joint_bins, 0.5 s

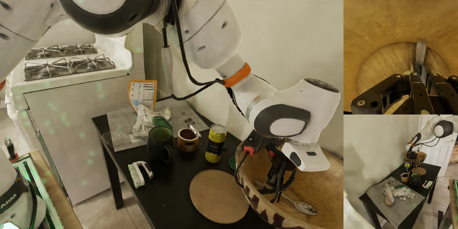R joints -22 49 -15 -87 15 134 42, 585 -399 32, 0 0 -100, 100 9 0, 10. Camera 106 -430 512, 61 59 -53, 72 -70 4

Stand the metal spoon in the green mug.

128 126 128 126 128 128 128 0
